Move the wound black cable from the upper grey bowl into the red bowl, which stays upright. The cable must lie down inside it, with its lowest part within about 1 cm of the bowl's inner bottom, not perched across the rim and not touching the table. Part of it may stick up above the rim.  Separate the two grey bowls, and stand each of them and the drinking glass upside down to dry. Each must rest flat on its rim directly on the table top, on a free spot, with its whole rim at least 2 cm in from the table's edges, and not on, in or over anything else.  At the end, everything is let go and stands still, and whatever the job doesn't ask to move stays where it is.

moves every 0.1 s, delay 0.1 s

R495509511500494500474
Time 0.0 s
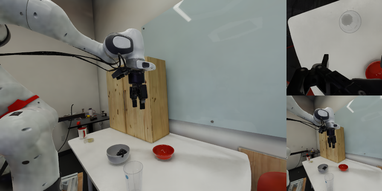C502 R495524387501600498458502591087e387445334

R489518522500487500474
R487522527500484500476
R485526533500482500486
R485528535501480500495
R487526533501482501500
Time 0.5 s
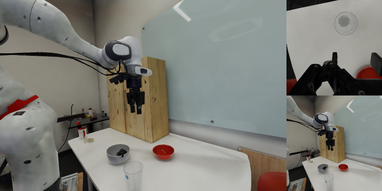C502 R490530394502600497445503584061e388445333

R486527534502481501500
R486528536502480501500
R487526534502481501500
R485527535502481501500
R485528537502480501500
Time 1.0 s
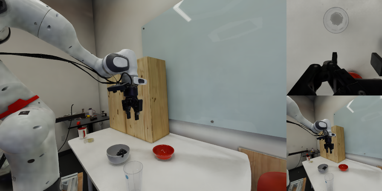C502 R485539406502600497427503568061e393444334

R486525534502482501500
R485527536501481502500
R485528537501480502500
R486526535501481502500
R485527536502481502500
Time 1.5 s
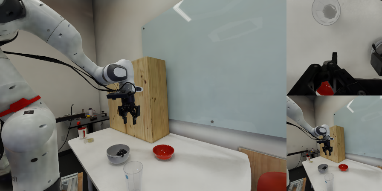C502 R479549417502600498413503549061e399442338

R485528538502480502500
R486526535502482502500
R485527536501481502500
R484528538501480502500
R486525536501482501500
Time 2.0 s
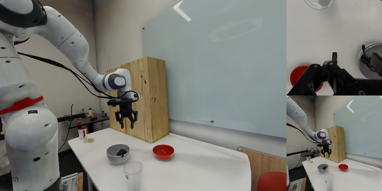C502 R473558428502600498404502528061e406441344

R486526539501481501500
R487526540501480501500
R490524538501481501500
R490526539501481501500
R490527540500480501500
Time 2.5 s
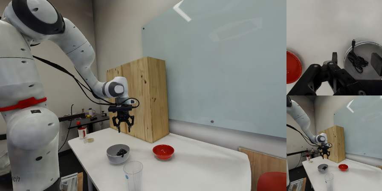C502 R467568440501600499400501505061e413441353

R491525537500481501500
R490527539500480500500
R490528541500479500500
R491526538500480500500
R490528539500480500500
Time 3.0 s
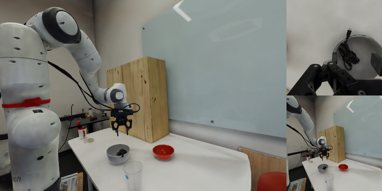C502 R461577451500600500402500482061e420443364

R490528540500480500500
R491527538500481500500
R494529531501484500500
R498528523501488500500
R502526516501491500500
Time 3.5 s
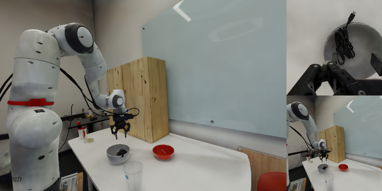C502 R456587461500600499408500462061e427447375

R503522513501493499500
R504517511501494499500
R504513510501495499500
R504511509501495499500
R504510509501495499500
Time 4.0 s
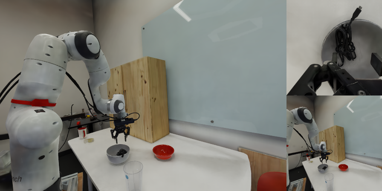C502 R455595463499600499410499456061e431450380

R504510509501495499500
R504510509501496499500
R505508508501497499500
R505505508501497499500
R505502507
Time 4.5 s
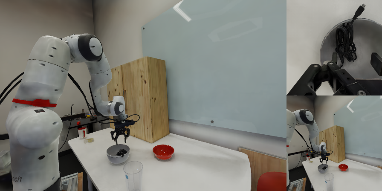C502 R455598464499600499411499453061e433452383

R505501507
R505500506
R505500506
R504500505
R503501504
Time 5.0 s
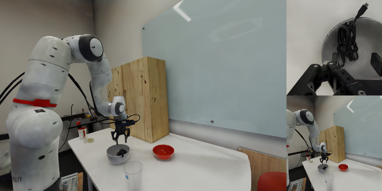C502 R456598465500600500412500452061e433452383

R501501502
hold
hold
hold
hold
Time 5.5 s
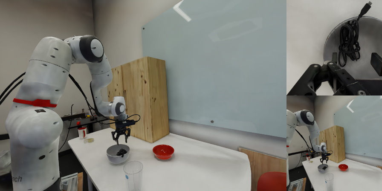C502 R456598466500600500413500451061e434453384

hold
R499513500
R497526500
R497526499
R496531499
R497529500
R499522501500503500500
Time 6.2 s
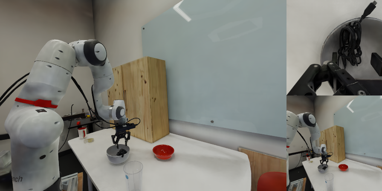C502 R455606465500600500414500449061e436456388

R499520502500503500500
R500517503500503500500
R500516503500503500500
R499514502500503500500
R499512502500503499500
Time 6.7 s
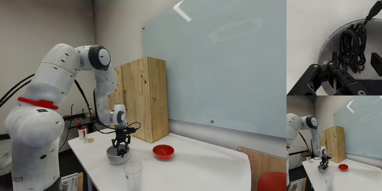C502 R455613465500600500414500450061e438460392

R499511502500503499500
R499510502
R499510502
R499508502
R499505502
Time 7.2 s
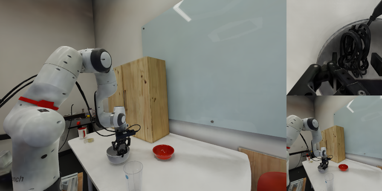C502 R455617465500600500414500450061e439462395

R499503502
hold
hold
R500500501500502500460
R500500500500501500460
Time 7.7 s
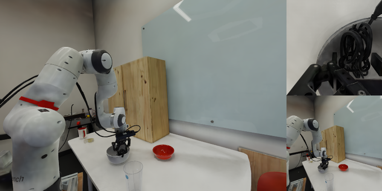C502 R455618466500600500413500451060e439463396

R500500500500501500460
R500500499500501500460
R499501499500500500460
R499501499500500500460
R499500499500500500460
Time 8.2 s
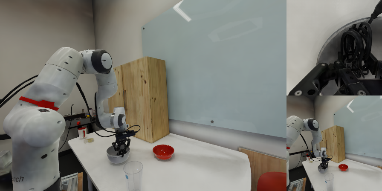C502 R455618466501600500412501452044e439462395

R499500499
R499500499
R499500499
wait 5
R500478499
R500455499
R504434499
R508417495499502501490
R507431491
R519447486498503501490
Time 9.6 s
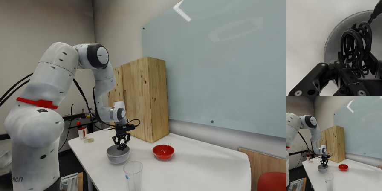C502 R457605469502600501411502454044e437457390

R528466484498504502490
R535477485498506503490
R542485487498507503490
R546488491498508503490
R548490494499508503490
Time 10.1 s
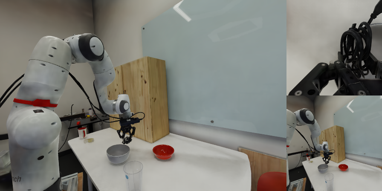C502 R468595465503600501408503461044e435453382

R533492498499505504490
R533496499499505504490
R535498500499506504490
R542498500499508504490
R533498501499506504490
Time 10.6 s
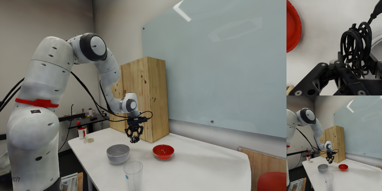C502 R483593463504600501405504470044e439454382

R536498501499506504490
R538498502499506504490
R543498501499508504490
R533497502499506505490
R535498502500506505490
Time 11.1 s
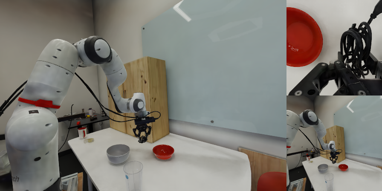C502 R498594462504600500402504479044e445457383

R537498502500507505490
R544497502500508504490
R534497502500506504490
R535501502500506505490
R536505502500506505490
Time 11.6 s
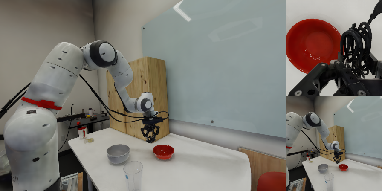C502 R512594461504600500401504489044e450461385

R538507503500507505490
R532506503500506505490
R527509504500505505490
R521510505501504505490
R518510505501504504490
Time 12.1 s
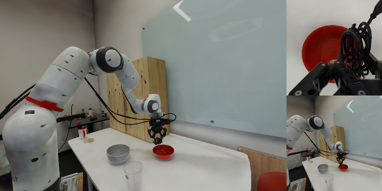C502 R524598461504600499400504496044e456467387

R516509504501504504490
R514506504501503504490
R512504504501503504490
R510502504501503504490
R509501504501503504490
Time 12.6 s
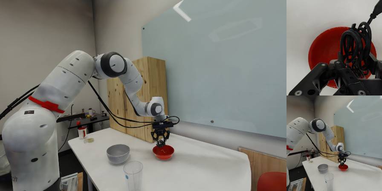C502 R529602461504600499400504499044e459471389

R509501503501503504490
R508501503501503504490
R506499503501503504490
R504498503501503504490
R502496503501502504490
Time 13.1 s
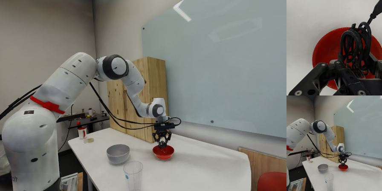C502 R532605461504600499400504500044e461473390

R501495503501502504490
R501494502501502504490
R500494502501502504490
R501495502501501504490
R500497502501500503490
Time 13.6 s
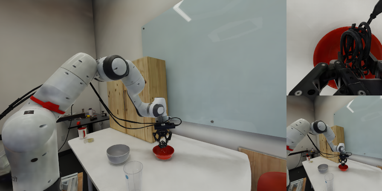C502 R532604461502600499400502503044e461474390

hold
R499501501
R498502500
R499501500
hold
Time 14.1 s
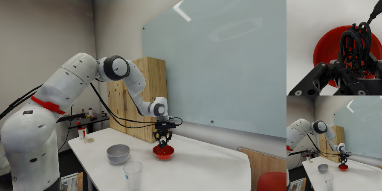C502 R532604461500600500400500503044e462474389

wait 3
R500512500
R500522500
R500525501
R501528503
R504526504
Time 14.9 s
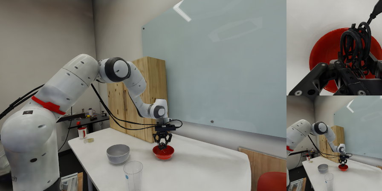C502 R531608461498600499400498502044e463476390

R505522505
R505518505
R505515504
R505512504
R505511503
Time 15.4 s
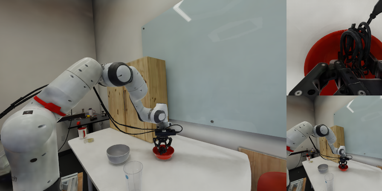C502 R530615461498600499400498502044e465481392

R505511503
R505511503
R505510503
R505507502
R505505502
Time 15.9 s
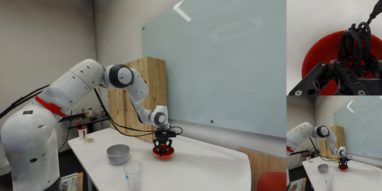C502 R530618461497600499400497502044e466482393

R505503502501500497516
R505503502501500497516
R505503502501500497516
R505503502500500497511
R504503500
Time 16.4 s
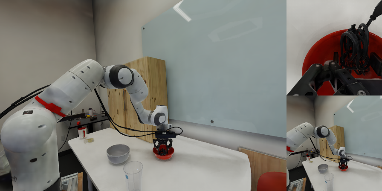C502 R531619462498600500400498502058e466483393

R503502499
R502501499
hold
hold
hold
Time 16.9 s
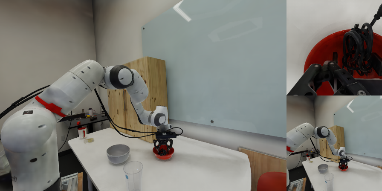C502 R532619462499600500400499502060e466483393

hold
hold
hold
hold
hold
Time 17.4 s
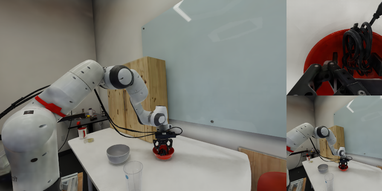C502 R532619462500600499400500502060e466483394

hold
R500489500
R500479500
R500460499
R498443498
R478433495499498501472
R458430493499497502472
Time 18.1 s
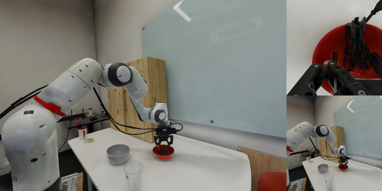C502 R534611464502600500400502502058e464479392

R436438491499495502474
R443457488499496502484
R437463484499496502493
R439475483499496501500
R438482483499496501500
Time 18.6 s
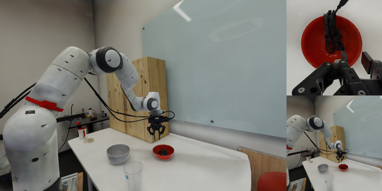C502 R520593465503600501400503498031e454465387

R438486486500496500500
R452490487
R453493488500497499500
R453494488500497499500
R448495489501496499500
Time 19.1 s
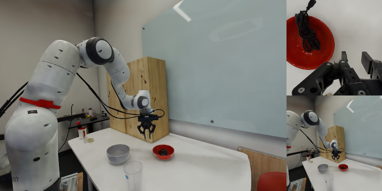C502 R503590464502600501400502494031e446457383

R457495490501497499500
R455495489501497499500
R454494489501497498500
R449494489501496498500
R458494489501497499500
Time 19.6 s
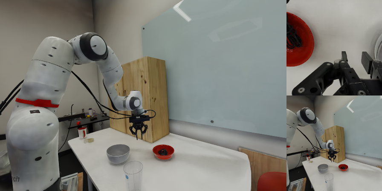C502 R488590464503600502401503490031e440453381

R456494489501497499500
R456494489501497498500
R451495489501496498500
R459495489500497499500
R458495489500497499500
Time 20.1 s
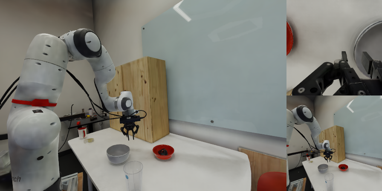C502 R472590464504600503401505486031e433450378

R458494489501497498500
R453495490501496498500
R461495489501497498500
R459496489501497498500
R459496489501496498500
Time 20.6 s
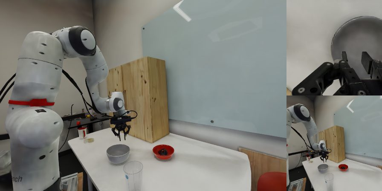C502 R457589463505600503402506482031e428448377

R454497489501496498500
R463497489500497499500
R462500489500497498500
R461502490501496498500
R459504490501496498500
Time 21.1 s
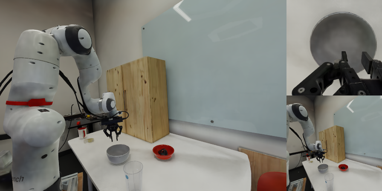C502 R443590463506600504403507478031e424447375

R464504490501497499500
R475509491501497499500
R486514492
R493517493
R494520494
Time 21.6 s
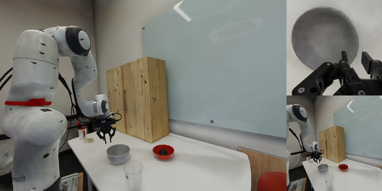C502 R432593462508600506404509475031e422447376

R495519495
R495518496499499500500
R496516497
R496514498
R496513499
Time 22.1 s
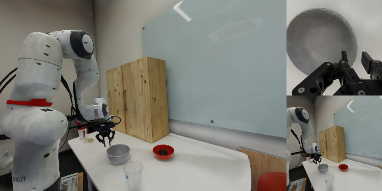C502 R431598461508600505404510474031e423448380

R496512500
R497509501
R498506501
R499504501
R500503500
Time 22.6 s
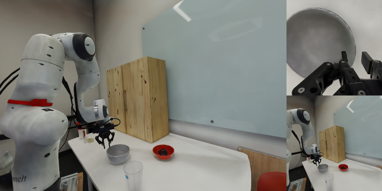C502 R430601461508600505404509474031e424449382

R499503500
R499503500
R499503500
R499502500
hold
hold
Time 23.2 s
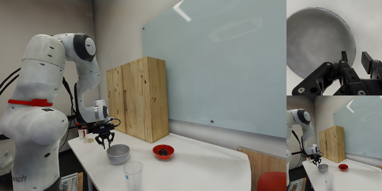C502 R430601461508600505404509474031e424450383

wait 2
R501512501501499499500
R501524501
R501529501
R500529501
R500520503
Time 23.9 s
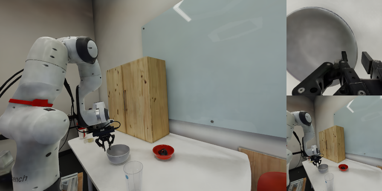C502 R430607461509599506404511473031e425452386

R500511504
R500503504
R500499503
R500498501
hold
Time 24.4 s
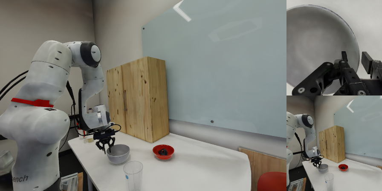C502 R430611462509599506404510473031e427455390

hold
hold
R500499499500501500469
R500499499500500500469
R500499499500500500471
R500499499500500500480
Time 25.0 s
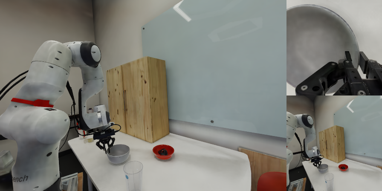C502 R430611462509599506404510473015e427455390

R501499499500500500490
R501499499
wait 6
R500493499
R500486499
R500474498498500505496
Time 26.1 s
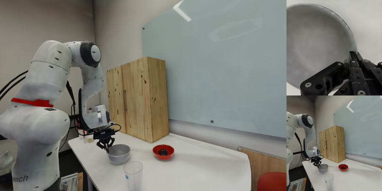C502 R430610462509599506404510473004e427454390

R500464497497500509496
R502451496495499514497
R504443494494498517497
R505439494493497520497
R503437497493496522497
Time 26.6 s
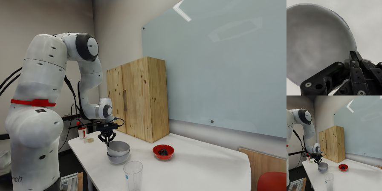C502 R431597462495600502403495475004e427450381

R500454500496496517497
R496471503498497511497
R493488503500497507497
R490496502500498505497
R490497502500498505497
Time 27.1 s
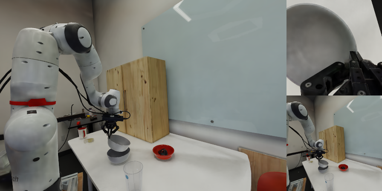C502 R433584461481598497405481474004e425446373

R492497502500499504497
R495498502500499503497
R498498503
R500498503
R500499503
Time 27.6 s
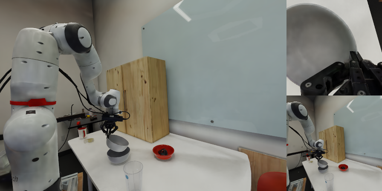C502 R431584461478598497406478473003e425446373

hold
hold
hold
hold
hold
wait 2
